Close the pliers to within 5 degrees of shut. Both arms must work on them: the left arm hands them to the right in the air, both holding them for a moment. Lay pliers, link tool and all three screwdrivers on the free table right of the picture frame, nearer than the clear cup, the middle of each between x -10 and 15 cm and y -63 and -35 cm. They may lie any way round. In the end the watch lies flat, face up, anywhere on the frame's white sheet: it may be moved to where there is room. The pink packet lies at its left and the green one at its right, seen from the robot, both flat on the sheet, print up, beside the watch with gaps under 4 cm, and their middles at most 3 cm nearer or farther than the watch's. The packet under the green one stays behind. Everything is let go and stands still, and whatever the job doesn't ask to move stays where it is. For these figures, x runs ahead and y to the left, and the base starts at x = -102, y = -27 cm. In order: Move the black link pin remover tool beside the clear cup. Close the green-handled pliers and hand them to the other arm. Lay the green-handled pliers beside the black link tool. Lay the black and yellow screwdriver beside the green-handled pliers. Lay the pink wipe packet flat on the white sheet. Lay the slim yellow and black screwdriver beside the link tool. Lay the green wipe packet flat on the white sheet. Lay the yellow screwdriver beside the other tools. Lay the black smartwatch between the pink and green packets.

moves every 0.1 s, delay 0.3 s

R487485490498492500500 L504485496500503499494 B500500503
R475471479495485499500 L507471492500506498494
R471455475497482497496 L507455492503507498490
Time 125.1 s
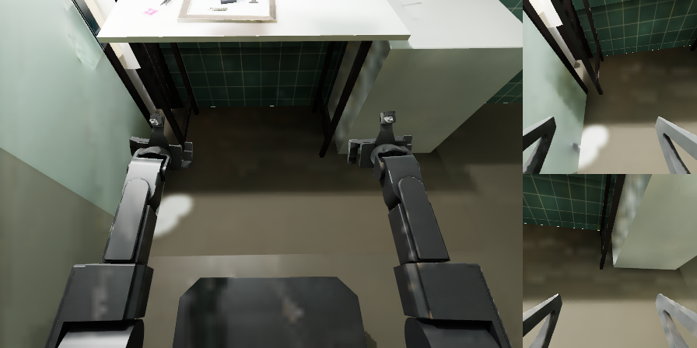C561 R578626350511554584599484498099e583602233 L437627350489555583598518501099e432602232

R471453474497481497500 L502455488503507499494
R468454474497481498495 L504458487503507499491
R469455474497481498500 L503459487502506499494
R469457473497481498500 L504459488502506498490
R470456475497481497500 L504457489503507499494
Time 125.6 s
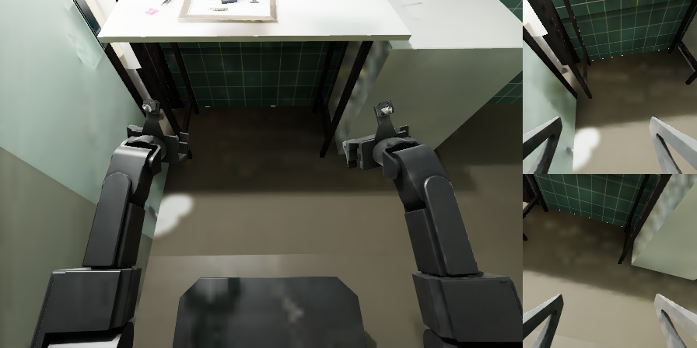C561 R565612341489562577596487525095e589600230 L443613347502555583599512489086e429600231

R469454476498481497495 L504457489503507499491
R468451480499481497495 L504455491503506499494
R469453478498481498495 L505454492503506499491
R469454478498481498500e526478540 L506450494504507498494
R470455478499481497500e532470546 L504449494505507499491
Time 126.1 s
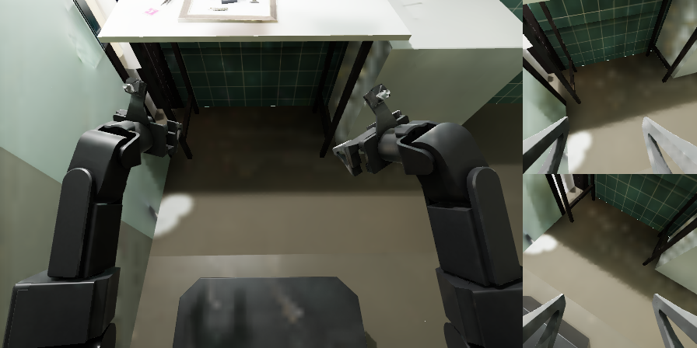C561 R549593326465571562582491556090e597596235 L448596341517556581597506476071e423598231

R472457476499480495500 L504451494504506499494
R469458475498481498495 L506452493504506498491
R471459474498480496495e535435563 L506452494505506498494
R472460474498480495495e523433563 L505453492504506499490
R473461475499481495500 L504454493503506499494e474480522
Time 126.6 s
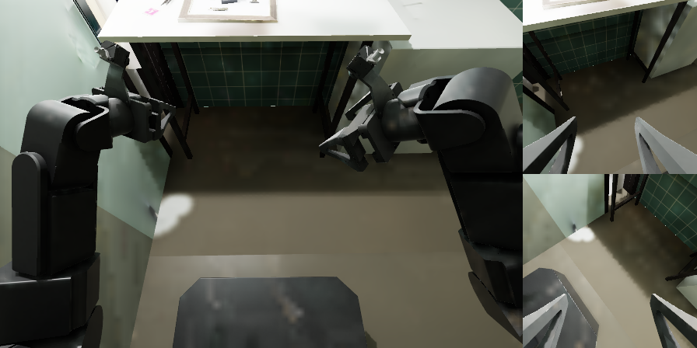C561 R532572314447574540559498581085e608584256 L453577336532554578592501462056e418595236

R483477485500489497500 L501467497504503500500e477484514
R494493495501496499500e501486511 L498487498503501504500
R498503497e502496501 L503500498
R501504497 L504501499
R502502499 L504501499
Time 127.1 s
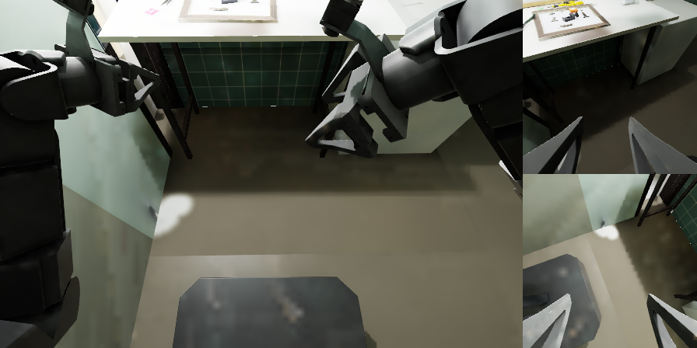C561 R520555304441578523536500593080e615560280 L455559333540550577588500453045e411589244

R502502499 L503501499
R502502499 L503500499
L502500499
hold
hold
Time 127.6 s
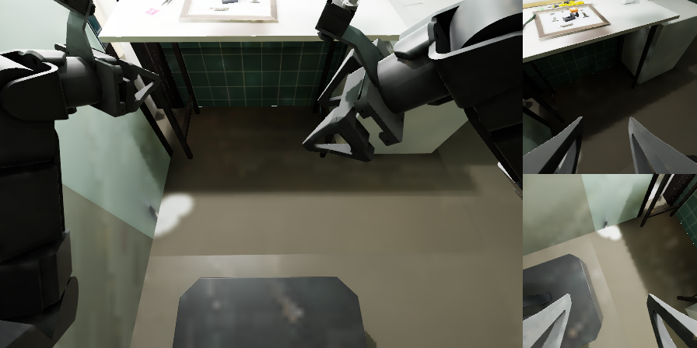C561 R520556304441578521535501594080e615559280 L455559333540550577588501453045e410589244

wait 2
B505498501
B510497502
B514495503
B518494503
B519493503
B520493503
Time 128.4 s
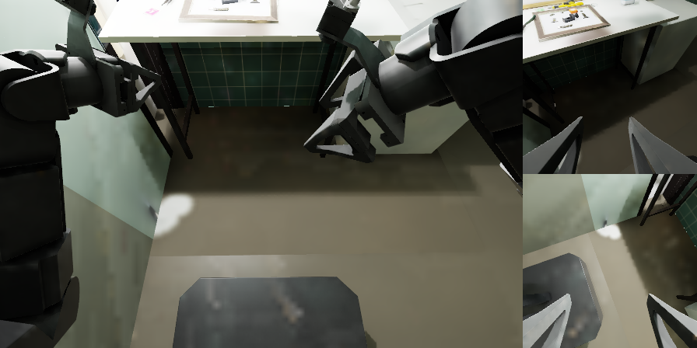C561 R520556304441578521535501594080e616559281 L456559333540550577588501453045e411589245

B520493504
B520493504
B519493504
B519493504
B519493504
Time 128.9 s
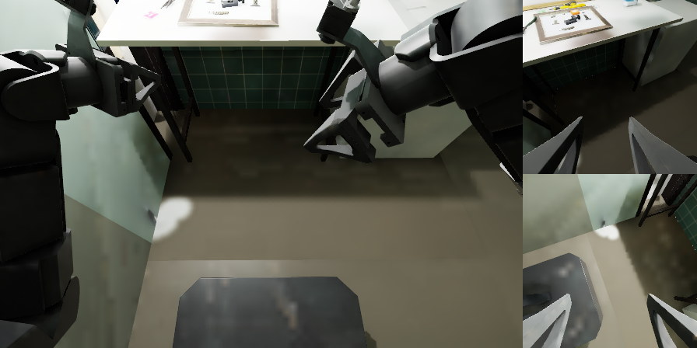C561 R521563302441578521535501594080e616566279 L457566331540550577588501453045e411596243

B519493504
B519493504
B520493504
B520494504
B520494504
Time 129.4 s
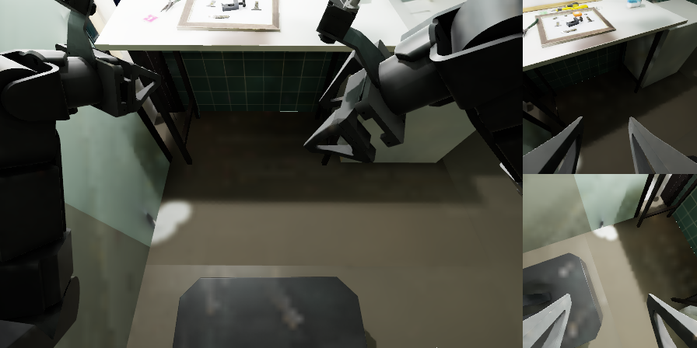C560 R516561304441578521534501594080e611564281 L452564333540550577589501453045e407594244

B520493504
B519493504
B519493504
B519493504
B519493504
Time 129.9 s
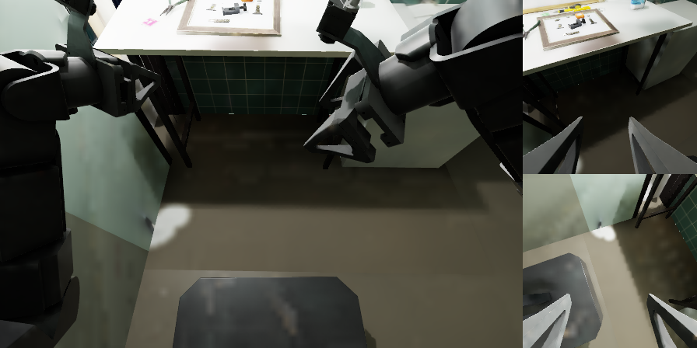C560 R520563305441578521535501594080e615566282 L455566334540550577588501453045e410597246

B519493504
B519493503
B519493503
B520493504
B520493504
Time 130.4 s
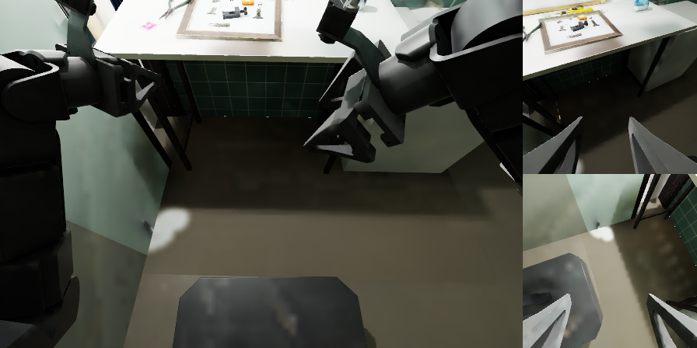C560 R519555303441578520534501594080e614558281 L454558332540550577589501454045e410588243

B520493504
B520493504
B519493504
B519493504
B519493504
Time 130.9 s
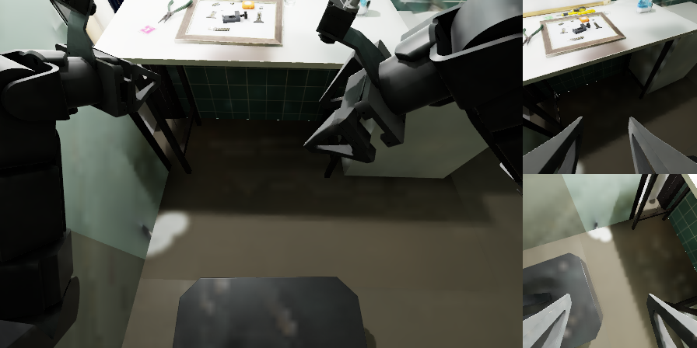C560 R518561309441578521535501594080e613564285 L453564338540550577588501453045e408594250

B519493504
B519493504
B519494504
B519494504
B519494504
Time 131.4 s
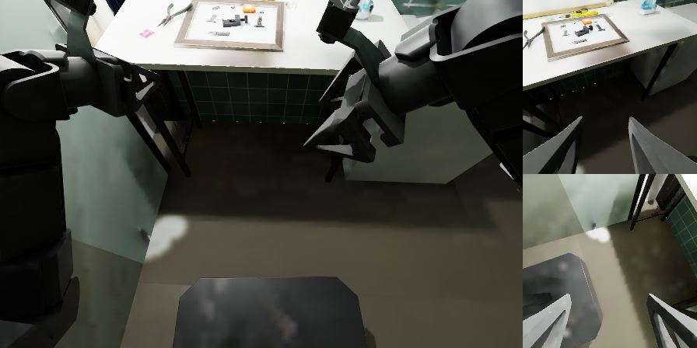C560 R516560305441578520533501594080e612563283 L451562333539550578589501455045e408593244

B520493504
B520493504
B520493503
B520493503
B519493504
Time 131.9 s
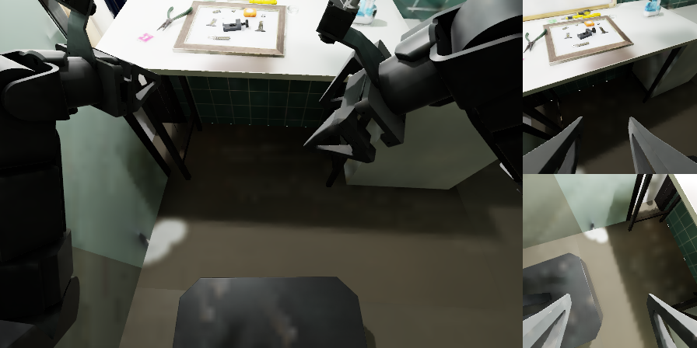C561 R518561304441578521534501594080e613564282 L453563333540550577589501454045e409594245

B519493504
B519493504
B519493504
B519493504
B519493504
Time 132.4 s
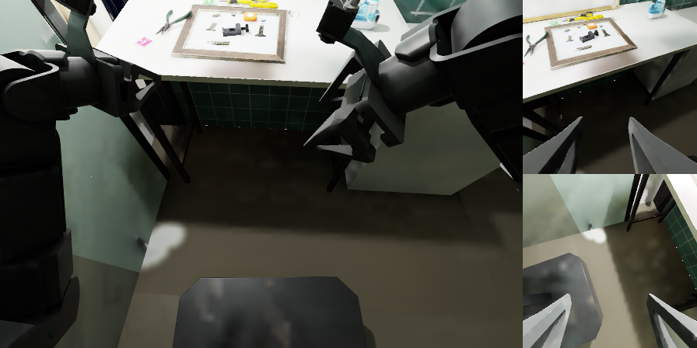C560 R518560304441578522535501594080e613563280 L454563334541550577588501453045e408594246

B519493504
B519493504
B520493504
B520493504
B520493503
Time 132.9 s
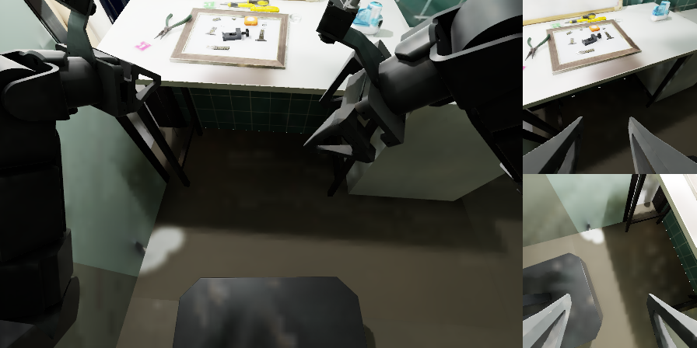C560 R519558307441578520533501594080e615561286 L454560336539550577589501455045e410591247

B519493504
B519493504
B519493504
B519493504
B519493504
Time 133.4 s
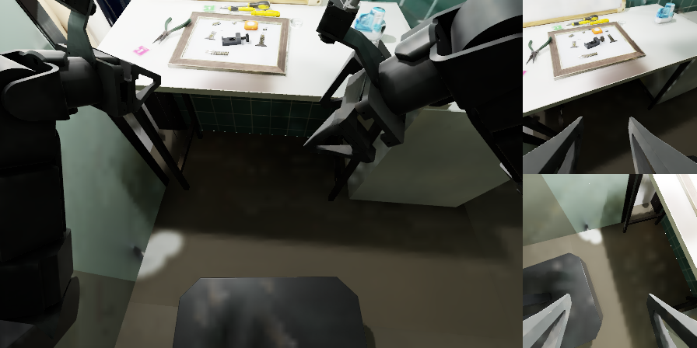C560 R520556304441578521534501594080e615559281 L455559333540550577589501454045e410589244

B519493504
B519493504
B519493504
B520493503
B520493503
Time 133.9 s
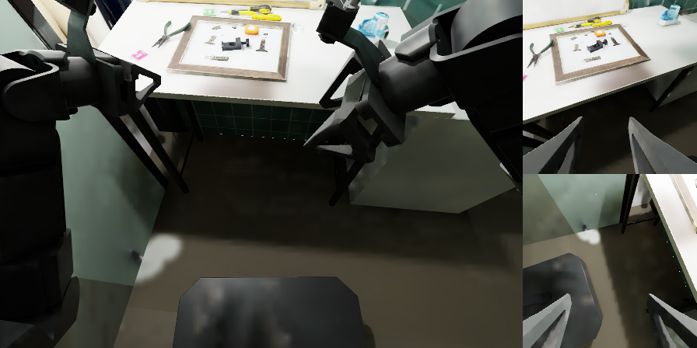C561 R518562304441578521535501594080e613565281 L454564334540550577588501453045e408595245

B520493504
B520493504
B519493504
B519493504
B519493504
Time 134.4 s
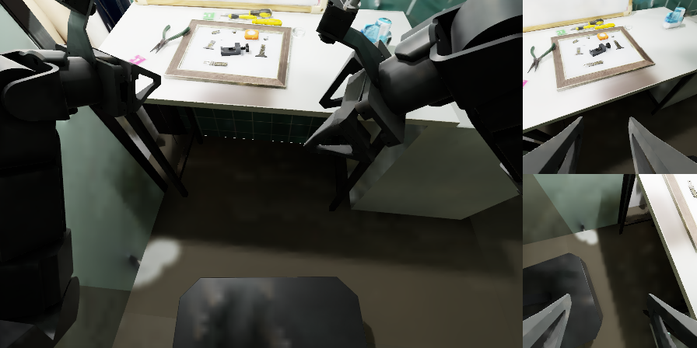C560 R518561306441578521535501594080e613564283 L454563336540550577588501453045e408594247

B519493504
B519493504
B519493504
B519493504
B519493504
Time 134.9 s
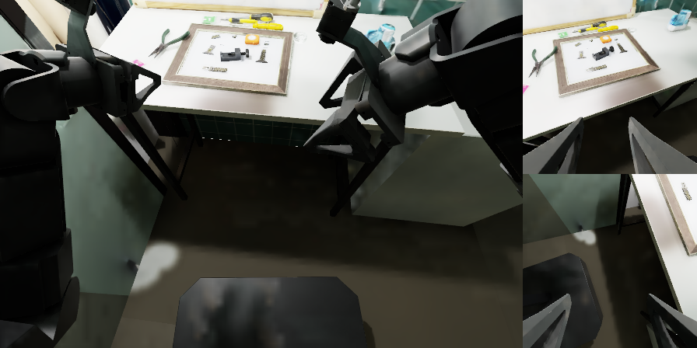C560 R517559302441578521535501594080e613561279 L453561332541550577588501453045e408592243

B519493504
B519493503
B520493503
B520493504
B520493504
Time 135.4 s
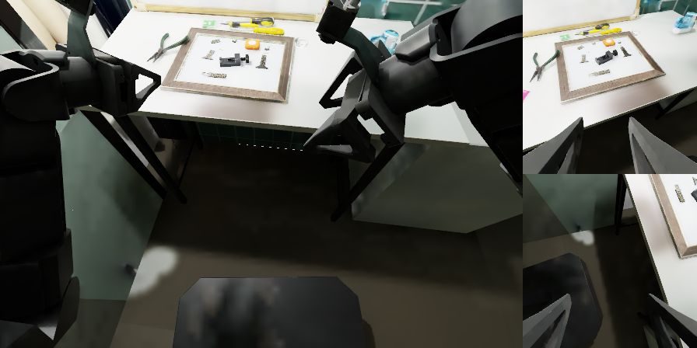C561 R516562303441578521534501594080e612565280 L452564332540550577589501454045e407595244

B519493504
B519493504
B519493504
B519493504
B519493504
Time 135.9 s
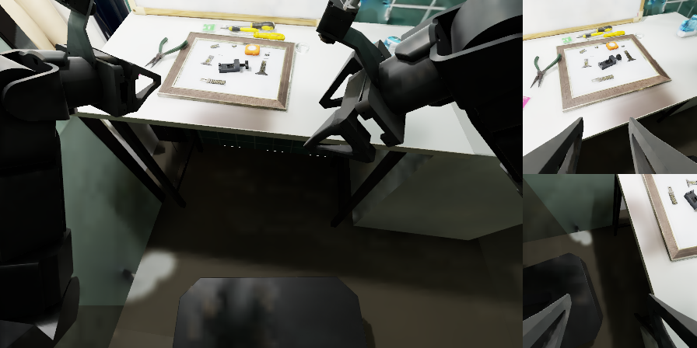C561 R518560305441578521535501594080e613563281 L454562334540550577588501453045e408593246

B519493504
B519493504
B519493504
B519493504
B520493504
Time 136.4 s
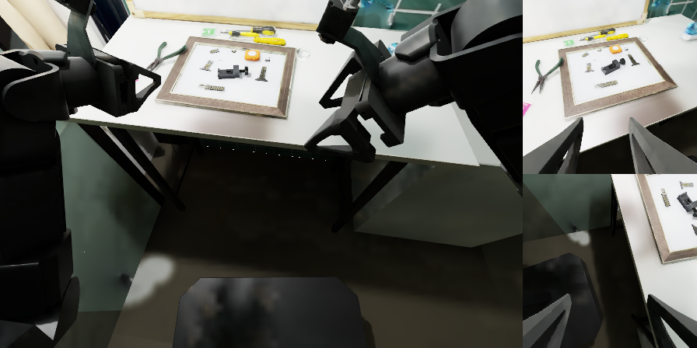C560 R521561303441578521534501594080e616564280 L456564332540550577588501453045e411594244

B520493503
B520493503
B519493504
B519493504
B519493504
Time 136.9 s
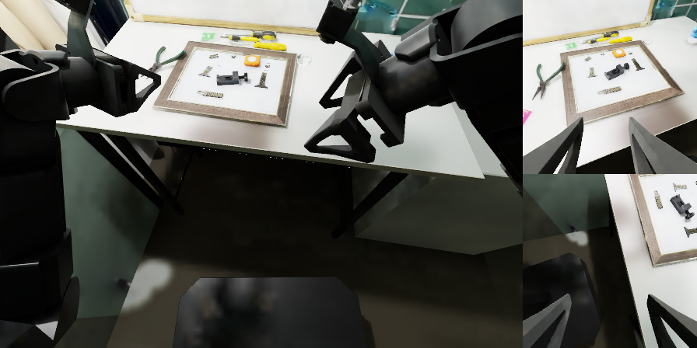C560 R522561307441578521534501594080e617564285 L457564336540550577589501454045e413594247

B519494504
B519493504
B519493504
B519493504
B519493504
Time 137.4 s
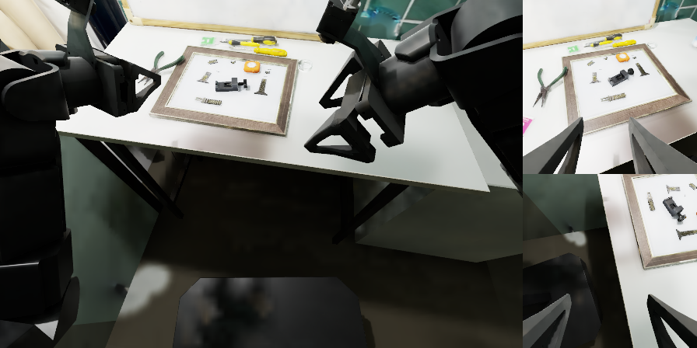C560 R516561304441578521535501594080e611564281 L452564334540550577588501453045e407594245

B519493504
B519493503
B519493504
B519493504
B520493504
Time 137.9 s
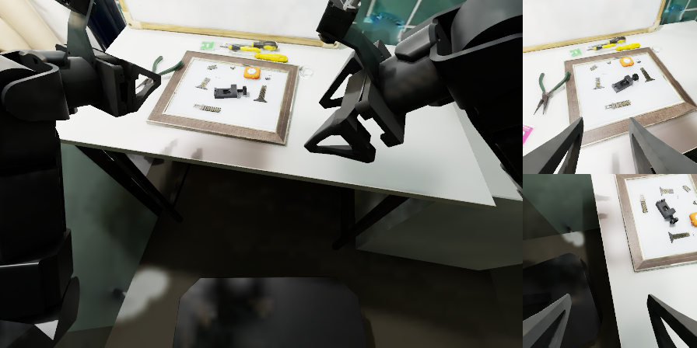C560 R517563306441578521534501594080e612566283 L452566335540550577589501454045e407596246

B520493504
B520493504
B519493504
B519493503
B519493504
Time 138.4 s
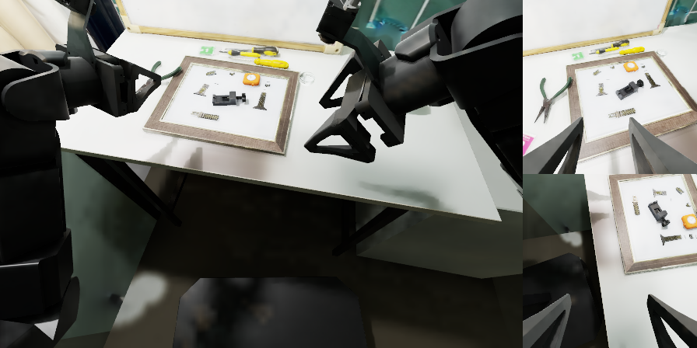C561 R515565305441578521534501594080e610568283 L451567335540550577589501454045e406598246

B519493504
B519493504
B519493504
B519493504
B519493504
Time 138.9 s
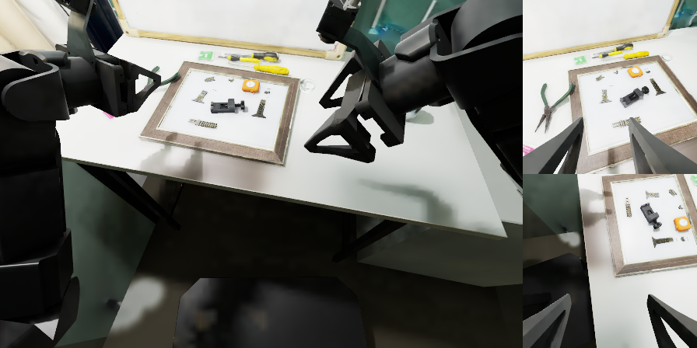C560 R514563301441578521535501594080e610566278 L450566331540550577588501453045e405596242

B519493503
B519493504
B519493504
B519493504
B519493504
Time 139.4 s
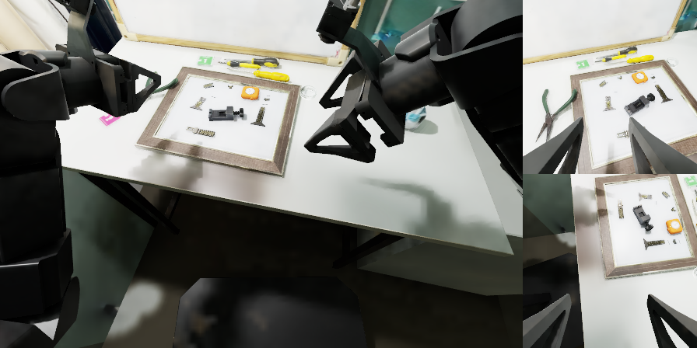C561 R518559304441578521535501594080e613562280 L454561333540550577588501453045e408592244

B519493504
B519493503
B519493503
B520493504
B520493504
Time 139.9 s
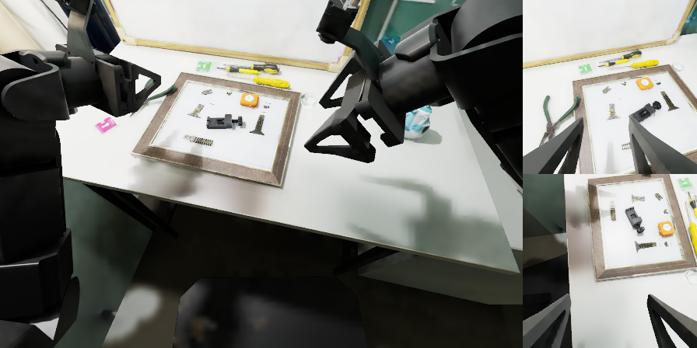C561 R519562303441578521535501594080e614565280 L455564333540550577588501453045e410595244

B520493504
B519493504
B519493504
B519493504
B519493504
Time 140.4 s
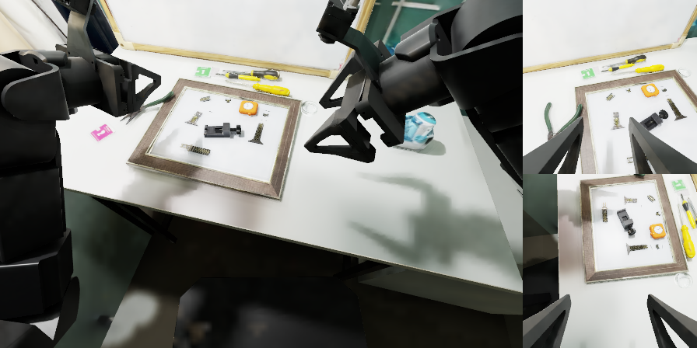C560 R518560304441578521535501594080e613563280 L454562333541550577588501453045e408593245

B519493504
B514494503
B510496501
B505497500
hold
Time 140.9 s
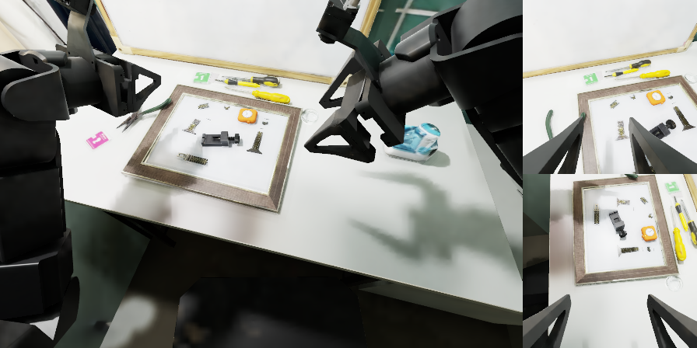C561 R519561299441578521534501594080e615564276 L455564328540550577589501454045e410594239

hold
hold
R489506505500498497495 L493507501495501503500
R478512509499495494495 L486513502490502506500
R468515513498493494493e476485533 L480515506488502507500e461469506
R467515515498494494495e477479533 L476513509489501509500e455462508
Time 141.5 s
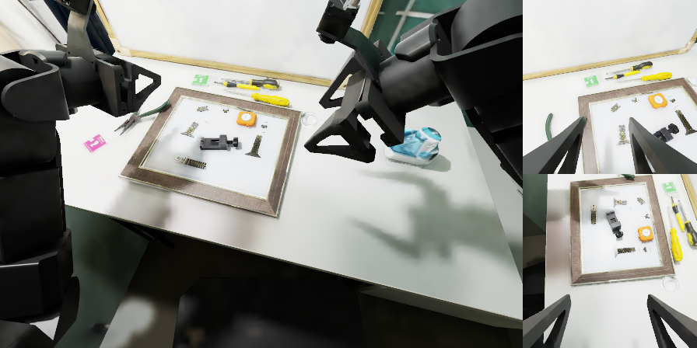C560 R518562304442579522535500594079e613564281 L454564334541551576588500452045e407593246

R473517516498495492492 L473515506488501512500
R469517514498494493495 L478515506487501508500
R468518513497494493493e470483528 L481515507488502507500e473467510
R469516515498495493495e472475528 L477514507488501508500e468459509
R472516516499495492492 L469515507489500510500
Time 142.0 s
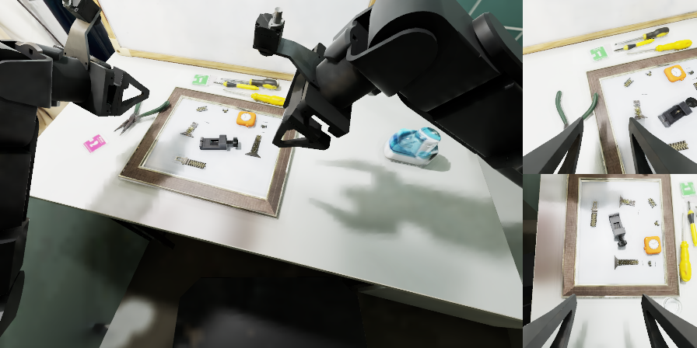C560 R506568309449585515525498597066e603557293 L446572335536570562586501449045e394582248

R469518514498494493495 L475515508490501506500
R468519513497495493494e466479522 L478519506489501506495e483471507
R470517516498496493500e467471522 L475517506489500507495e480465508
R474516517500496492494 L470514505489500511500
R473517513498497494500 L478513506489500508500
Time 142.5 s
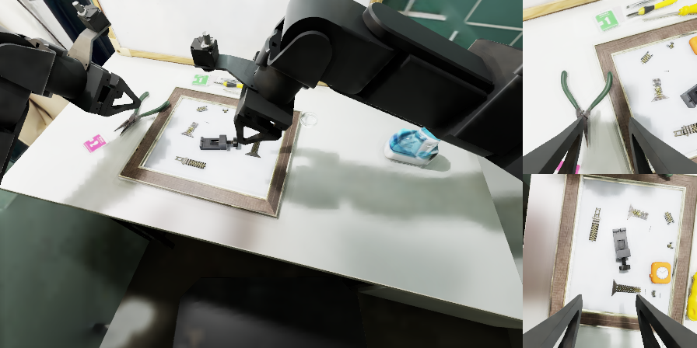C560 R492575315457590507514499599055e589550304 L439580336531583546583500445044e385570252

R480514507498498496500e476483511 L489510505493500504500e493478511
R484512507499498497494e480476510 L493506504494500502500e492475510
R490510510501497495494 L487505500493500506500
R487512506499497495500 L487503503494499505500
R487512502499497496500e480486506 L493504503495500503500e496482509
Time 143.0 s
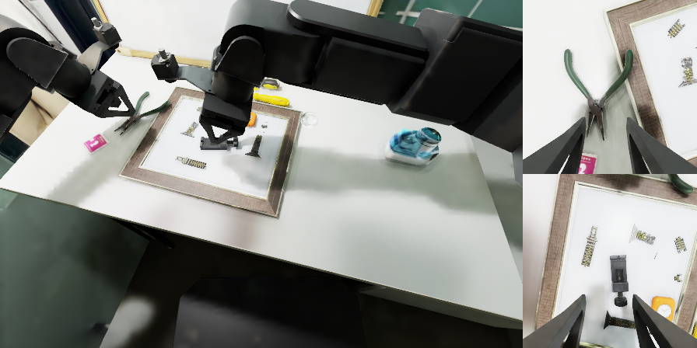C560 R480582320465594503507500600047e576541311 L432587338522592531582500442040e381559257

R490508502499498497500e484482506 L494502504497500502500e494477508
R496506505501498496500 L490501502497499504500
R495508502499498497500 L489502501497498504500
R495511500499498497500 L495504501496499503500e497484508
R494511499499498497500e487489503 L496503503496500502500e497480510
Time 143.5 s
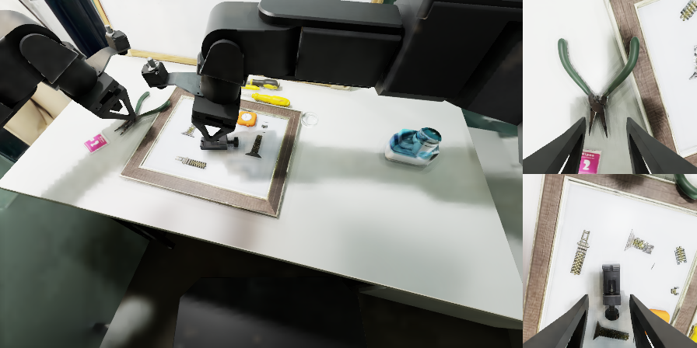C560 R477585322471596502503499600042e569533314 L430589338517596523581500441040e379551261

R495510499499498498500e488486503 L491500502497500503500
R498504502501498497500 L489500502498498502500
R497501501 L493500501e497492500
R496502499 L494498502e497492500
R496502498 L493496502
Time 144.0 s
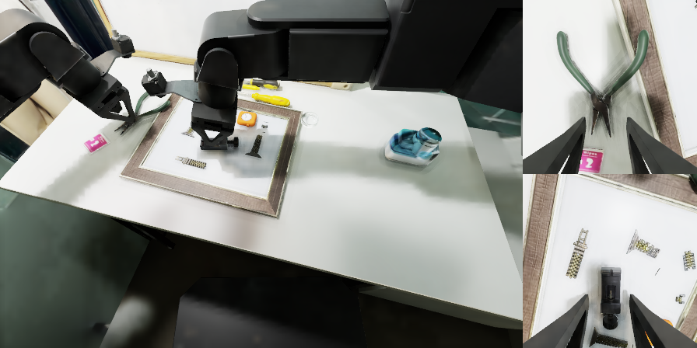C560 R476589323474597500500500600042e566529315 L430591338513598517580499441040e378547264

R496502499 L492497502
R498501499 L495497502
L497497502
L499498501
hold
